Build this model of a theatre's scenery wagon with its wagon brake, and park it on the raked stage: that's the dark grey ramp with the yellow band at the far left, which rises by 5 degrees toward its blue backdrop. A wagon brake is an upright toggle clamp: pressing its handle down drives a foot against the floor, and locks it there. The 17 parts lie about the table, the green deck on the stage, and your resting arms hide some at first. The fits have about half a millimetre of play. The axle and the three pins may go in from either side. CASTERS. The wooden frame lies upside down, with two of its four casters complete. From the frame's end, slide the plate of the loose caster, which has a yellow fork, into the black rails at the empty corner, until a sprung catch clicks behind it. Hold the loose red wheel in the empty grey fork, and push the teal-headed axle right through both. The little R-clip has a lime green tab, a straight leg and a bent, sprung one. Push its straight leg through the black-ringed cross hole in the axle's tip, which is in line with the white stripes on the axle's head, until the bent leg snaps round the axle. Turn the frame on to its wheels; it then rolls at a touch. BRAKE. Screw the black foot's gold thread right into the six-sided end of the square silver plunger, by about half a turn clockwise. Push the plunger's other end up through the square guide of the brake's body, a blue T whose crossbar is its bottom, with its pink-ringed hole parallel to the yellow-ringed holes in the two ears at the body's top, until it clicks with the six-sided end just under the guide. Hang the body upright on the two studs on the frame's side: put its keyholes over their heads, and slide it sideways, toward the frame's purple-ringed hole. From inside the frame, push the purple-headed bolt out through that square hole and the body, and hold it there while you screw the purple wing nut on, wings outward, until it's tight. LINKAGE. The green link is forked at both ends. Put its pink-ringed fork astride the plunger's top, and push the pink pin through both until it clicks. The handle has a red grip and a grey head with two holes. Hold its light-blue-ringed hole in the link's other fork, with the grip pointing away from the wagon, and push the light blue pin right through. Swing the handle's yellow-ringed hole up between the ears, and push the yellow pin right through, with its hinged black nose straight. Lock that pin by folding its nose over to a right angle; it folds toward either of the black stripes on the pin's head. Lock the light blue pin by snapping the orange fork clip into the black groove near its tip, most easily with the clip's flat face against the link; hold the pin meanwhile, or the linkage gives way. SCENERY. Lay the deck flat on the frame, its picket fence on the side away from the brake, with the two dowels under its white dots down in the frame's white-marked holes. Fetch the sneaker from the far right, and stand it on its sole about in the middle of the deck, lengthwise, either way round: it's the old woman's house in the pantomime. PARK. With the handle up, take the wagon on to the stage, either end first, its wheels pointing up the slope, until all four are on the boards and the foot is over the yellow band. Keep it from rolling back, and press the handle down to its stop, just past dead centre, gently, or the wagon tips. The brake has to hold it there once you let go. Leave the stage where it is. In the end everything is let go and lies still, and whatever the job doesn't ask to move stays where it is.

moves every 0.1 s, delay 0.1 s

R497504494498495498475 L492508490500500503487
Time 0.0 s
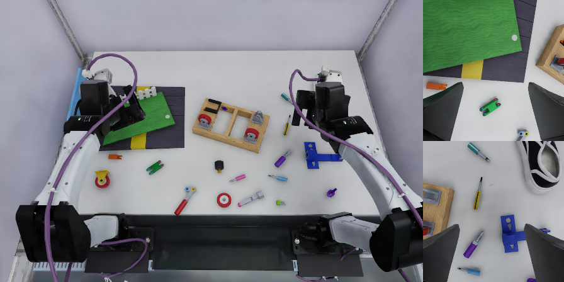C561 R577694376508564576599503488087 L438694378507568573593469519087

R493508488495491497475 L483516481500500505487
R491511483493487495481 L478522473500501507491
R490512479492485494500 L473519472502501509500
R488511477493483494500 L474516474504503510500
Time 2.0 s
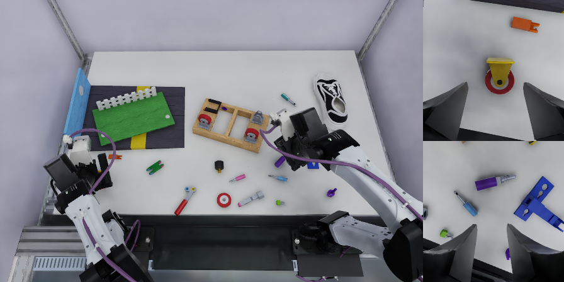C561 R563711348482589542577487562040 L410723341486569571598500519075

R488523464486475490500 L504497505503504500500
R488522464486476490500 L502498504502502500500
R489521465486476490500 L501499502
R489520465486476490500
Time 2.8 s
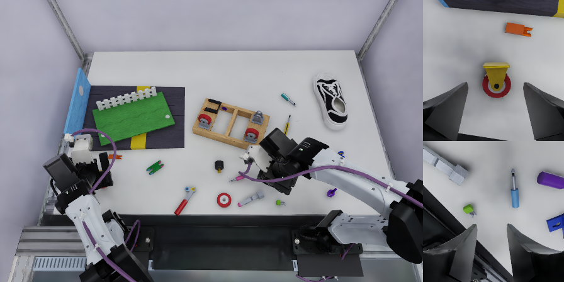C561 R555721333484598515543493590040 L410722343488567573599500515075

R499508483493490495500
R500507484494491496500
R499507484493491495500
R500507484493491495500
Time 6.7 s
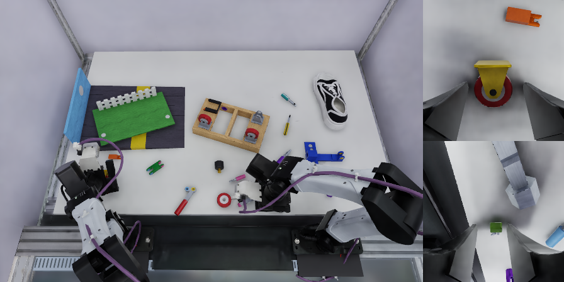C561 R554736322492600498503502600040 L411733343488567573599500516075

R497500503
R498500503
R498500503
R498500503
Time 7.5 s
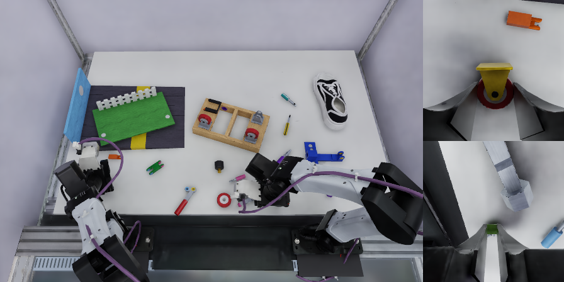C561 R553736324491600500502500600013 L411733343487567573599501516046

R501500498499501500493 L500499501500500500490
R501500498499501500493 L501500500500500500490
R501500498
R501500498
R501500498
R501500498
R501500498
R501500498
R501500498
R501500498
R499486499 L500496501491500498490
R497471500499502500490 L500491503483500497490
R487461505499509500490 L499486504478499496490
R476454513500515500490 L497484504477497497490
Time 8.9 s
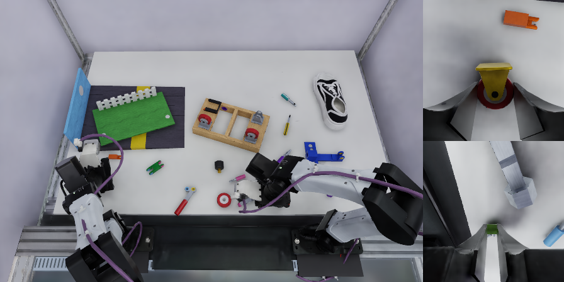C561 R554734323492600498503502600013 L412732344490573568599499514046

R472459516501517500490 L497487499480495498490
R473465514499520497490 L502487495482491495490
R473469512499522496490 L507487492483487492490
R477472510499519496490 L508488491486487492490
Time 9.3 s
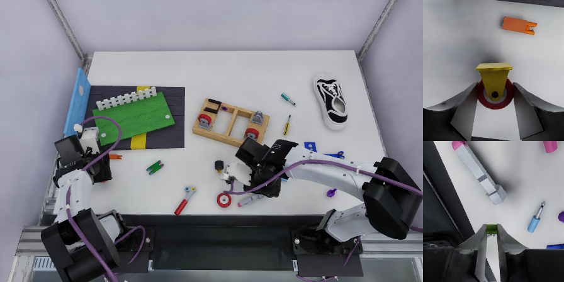C561 R544724327489599499518503598013 L412729346492584553598498517046

R473473513501521497490 L510487492486485491490
R471474515501523497490 L511487491485483489490
R476478513501520496490 L510488492486485491490
R471479516502522497490 L511487493486484490490
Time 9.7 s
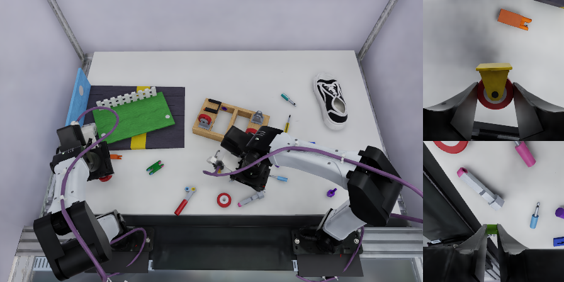C561 R535718330490600498536505593013 L415726345495591542595492530046

R470480516502523497490 L513487491485483489490
R475482514503519497490 L511490492487486491490
R471485516503521497490 L512490492486485490490
R469487516503523497490 L514490491485484489490
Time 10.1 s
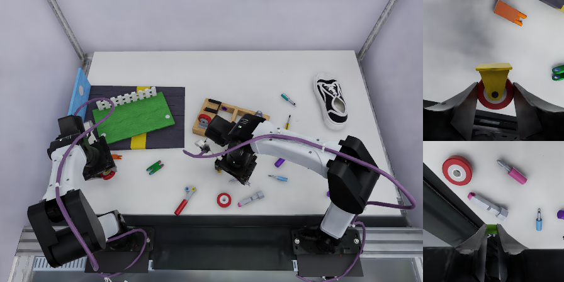C561 R525714334490600499553506584013 L418723345499595532589486543046

R474488515504520497490 L511491493487487491490
R470492516504521497490 L513491493486485490490
R470494516504523497490 L516492492485484488490
R474493515504519497490 L514492493487487490490
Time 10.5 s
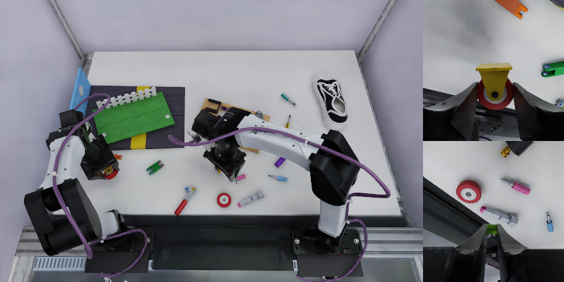C561 R515713337492600499570506571013 L421722344504598520580485558046

R471498516505521498490 L517493493487486488490
R470500516505523497490 L519493493486485487490
R474498514505519498490 L517493494488488488490
R471503516505521498490 L518495494487487487490
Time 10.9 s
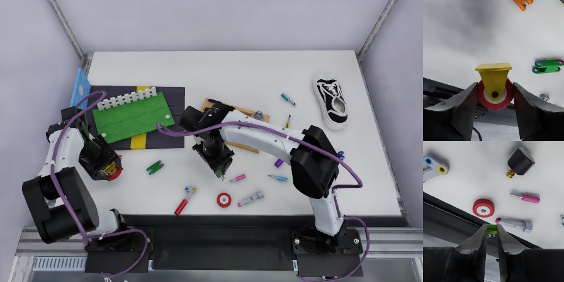C561 R506715340493600500581506558013 L424722344510599512571484569046

R471507515505523497490 L519495493486485487490
R474504515506519498490 L517495494487488488490
R472509515506521498490 L518496494486486487490
R472512514505523498490 L519496494486485486490
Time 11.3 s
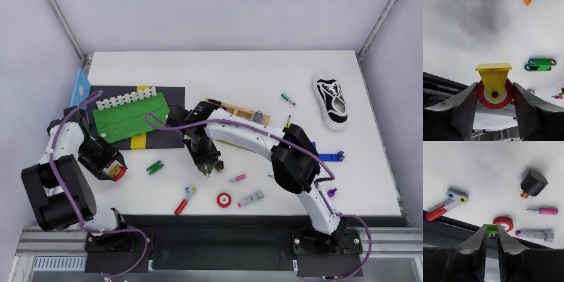C561 R497719343494600501591505542013 L427723343518598505560485578046

R474508515506520499490 L517495494487487488490
R473514515506521499490 L518497494486486487490
R474517514506522498490 L519498495486485486490
R475513514507519499490 L517498495487487487490
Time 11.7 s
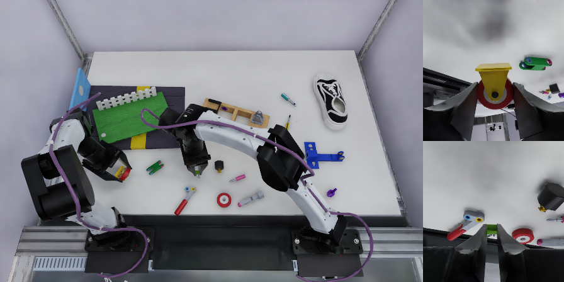C561 R488726345495600502598505521013 L431725343528596497548488587046

R474517515507519499490 L519500494485485486490
R476520514506519498490 L520501493484483485490
R481517514507515499490 L519506492484483485490
R488515511506510499490 L517510491485485486490
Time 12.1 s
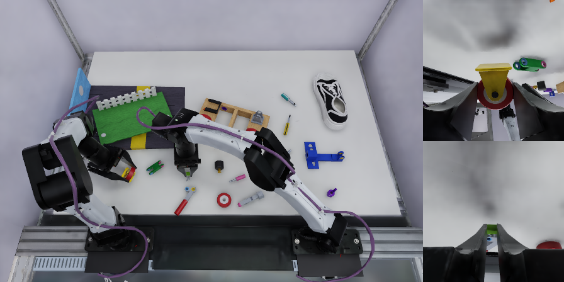C561 R481733347495600503600504507013 L435727343537593493537492593046

R497506507506505498490 L513511491489489489490
R499500507506503498490 L510510494492493492490
R501500506506502498517 L507505496495495494518
R502500506506501497517 L505501496496497496518
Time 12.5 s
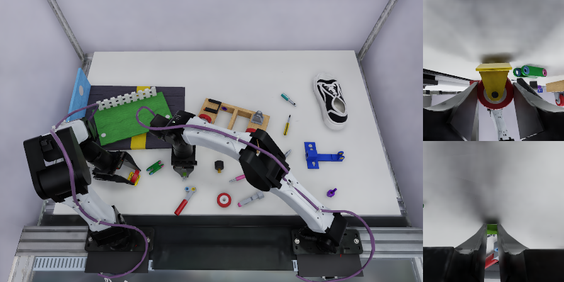C561 R479735347495600503600505501014 L437731342545589489528497596046

R502500505506500497516 L504501495496498497516
R502498505506500497500 L504498493496498496500
R502498505505500498500 L505498492495498496500
R501498504504500498500 L505497491495499496500
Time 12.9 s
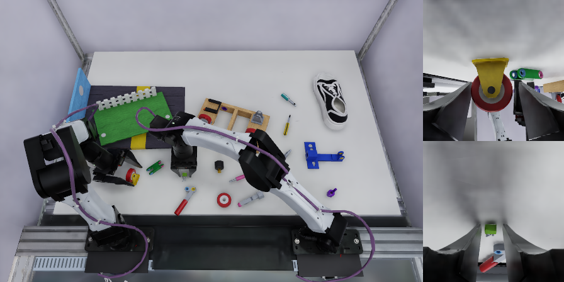C561 R480736348497600506600503500030 L437732343545589491527496596063

R501498504 L505497491495499496500
R501498503 L504497492495499497500
R500498503 L503497493496499498500
R500493504 L502498495497500498500
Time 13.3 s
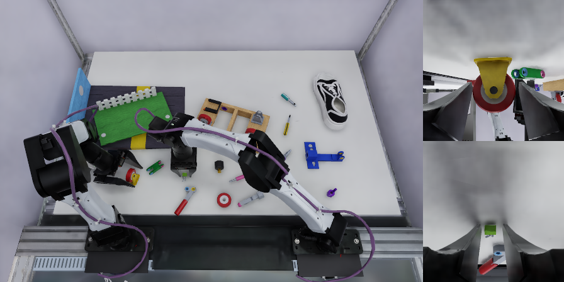C561 R480736348498600508600502501030 L438732342547588489526498597063

R500489503 L501498497
R500475503 L499492499
R503464501499499502500 L498485500
R517453508502493504520 L495471502
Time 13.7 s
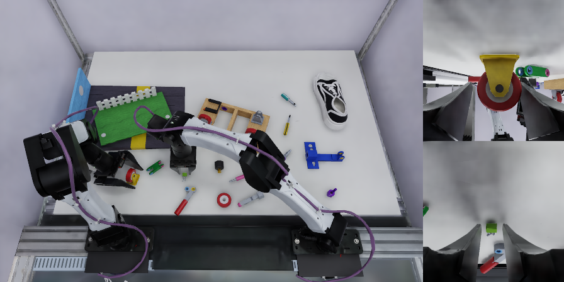C561 R479733350497599511600503501030 L439732340549586486525501597063

R532449514505487505520 L492458506504502502500
R545443520509481506515 L492451509511508506489
R547437531513478511500 L493451507516515508489
R541444535515477513500 L496459502517519510491
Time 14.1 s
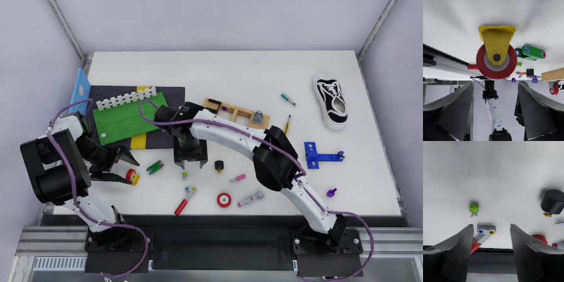C561 R488721351495599513599503510049 L438722342548587488525499597056

R536457532514476512500 L496468499516521510500
R526472526512478509500 L496476499514519510500
R525479524511477508500 L495479501515519511500
R526480523511477509500 L494479503517520512500
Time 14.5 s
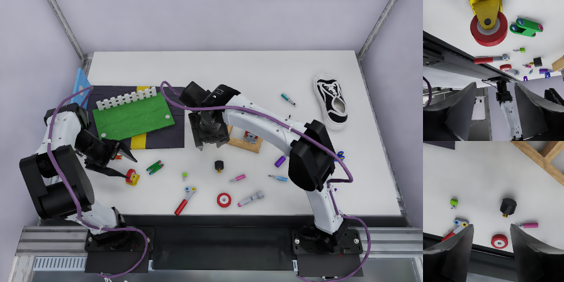C561 R502708361483595525595509530049 L438712341542591493540489591052

R523480520510479510500 L493481505516518512500
R524478522511478512500 L492481506518519512500
R523478524512476513500 L492482507519520513500
R518483519510478512500 L492485507517518512500
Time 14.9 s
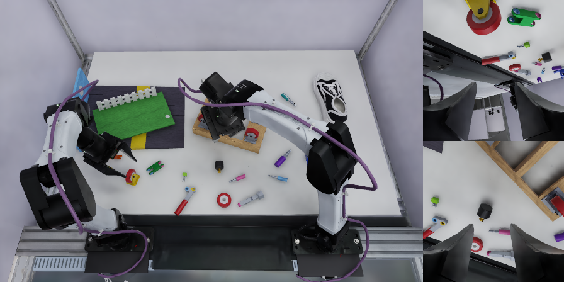C561 R511705367476593529590509543049 L438708341536593497552483584052

R521486521511477512500 L492485508519519513500
R521488523512476513500 L492486509520519513500
R516491518511478512500 L492488510518517512500
R519492521512477513500 L492489512520518512500
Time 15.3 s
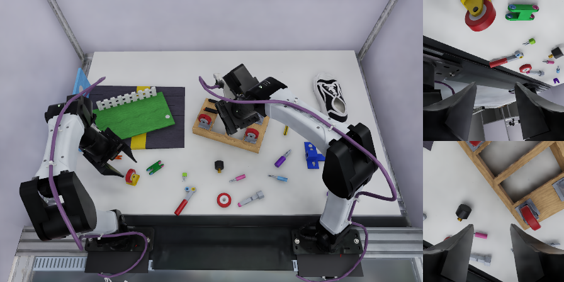C561 R521704373467589531582510557049 L439705340529596502564478573052

R519493522514475514500 L491490514521519513500
R514493518513476513500 L491492515520517512500
R518496521514476513500 L492493515522518512500
R516497522515474514500 L491496516522518513500
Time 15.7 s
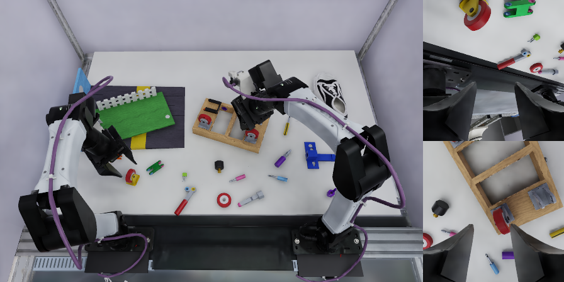C561 R532706380457584532571510569049 L439702339524597510576475560052

R513498518514476513500 L492498516521517512500
R517502519515476513500 L492501516521517512500
R517504520516475514500 L492503518522518513500
R513505517515475513500 L492503518521517512500
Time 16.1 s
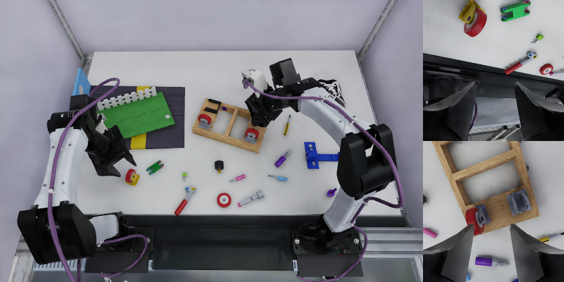C561 R540709386448579531560509579049 L439703339521596517584474548052

R516509519515475513500 L493503519522518513500
R516515519514474513500 L492503521523517513500
R514518516512475513500 L492503521522516512500
R507513509509480511500 L492505522524518513500
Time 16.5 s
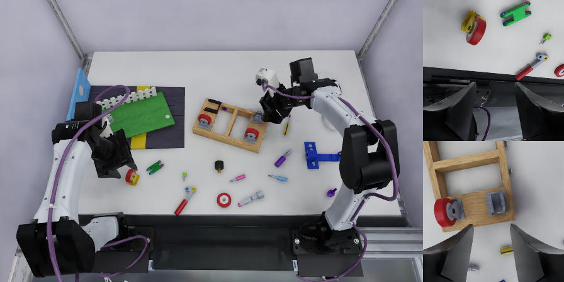C561 R550714393437572529545503589049 L439706338517595526592475530052

R496502503508485510500 L493507524527520513500
R488493500507488510500 L494513524529523514500
R487492499506491509500 L494514525530524515500
R488493499504492509500 L494513528530523515500
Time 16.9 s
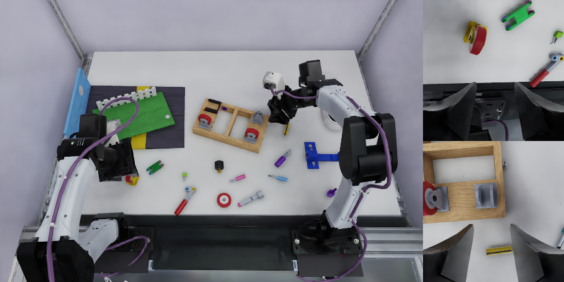C561 R552716395434570527538501592049 L439712337516592536597479510052

R489494498504493508500 L494510530529520514500
R490495497502494508500 L494506531527517512500
R491497496501496506500 L494498531523512510500
R494497497500497505500 L495495531521511509500
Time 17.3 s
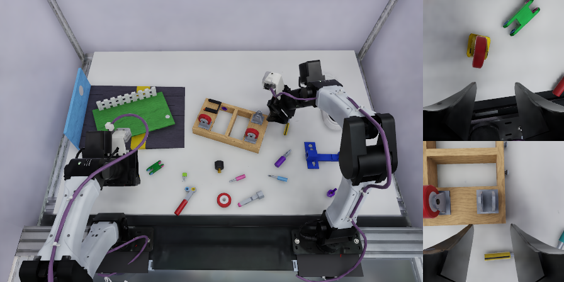C561 R550715395430566526534499594049 L439719337516588544599485494052

R496498498500499503500 L496493529520510508500
R498498499 L496496526520510508500
L497496524519509507500
L498495525519509507500
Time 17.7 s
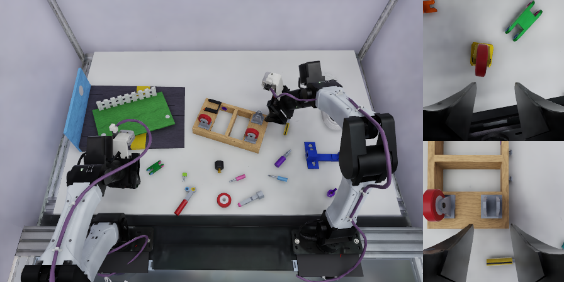C561 R548715394427564525532500595049 L438721338516586549598490485052

L498495525519510507500
L499492525518508506500
L499489524516506505500
L499485525515504504500
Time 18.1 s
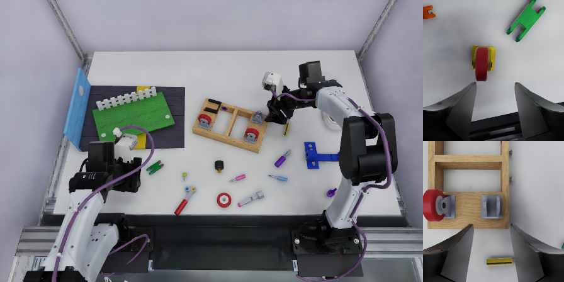C561 R548715394427564525532500595049 L438724339516583553598494479052

L499485524514504503500
L499486523513503503500
L499486522512503503500
L499487520511502502500
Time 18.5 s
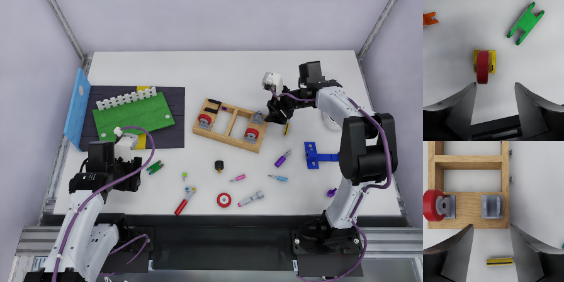C561 R548715394427564525532500595049 L438724340517582555597496477052

L499489517510501502500
L499490514508501501500
L499493510505500501500
L499497505
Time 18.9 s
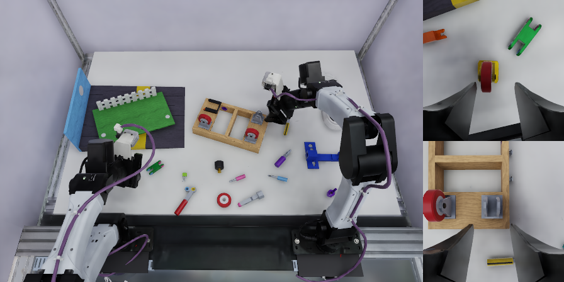C561 R548715394427564525532501595049 L438721344517577562597499474052

L499499502
hold
hold
hold
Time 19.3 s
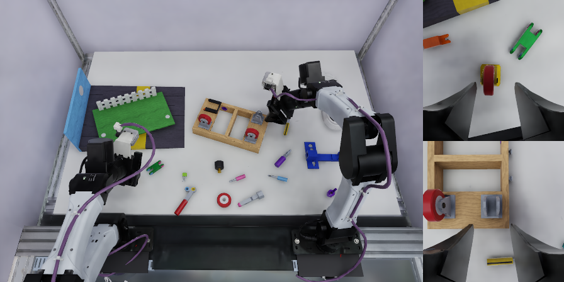C561 R549715394427564525533500594049 L438720345516576563597500475052

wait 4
R496504501 L497509501500501500500
R492507502 L494518502500502500500
R490509504 L492524503500503500500
R487512506 L495528501499504499500
R484513507 L500525500500505499500
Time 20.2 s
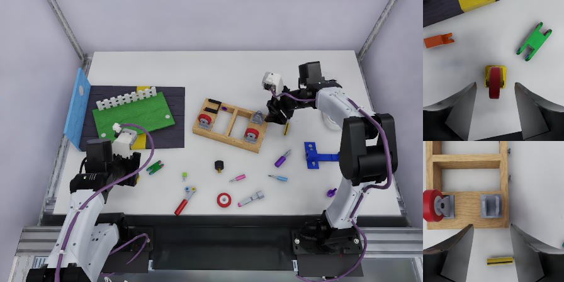C561 R548715395428564526534500594049 L435725345514578561597501476052

R484516506 L503520501502505499500
R488517505 L504514501503504499500
R490519505 L503509500502503498500
R490519505 L503506500501503498500
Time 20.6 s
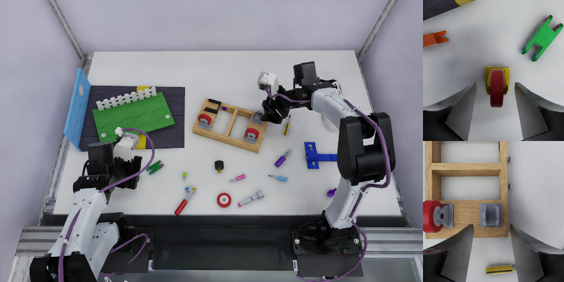C561 R545716396427563527534499594049 L435729346515578561597502474052

R489518505 L503506498500503498500
R488519504 L503507497
R488518504 L503507496
R491516504 L503506496
